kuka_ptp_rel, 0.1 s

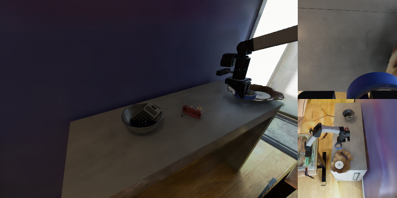R joints 7 129 107 -73 0 7, 368 53 99, -9 -1 -100, 0 -100 1, 10. Camera 129 759 431, 75 -41 -51, -50 -87 -3

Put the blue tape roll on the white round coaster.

PTP_REL {A1 -4.18, A2 1.01, A3 1.79, A4 -1.19, A5 0.11, A6 -0.03}
GRIP(0.0)
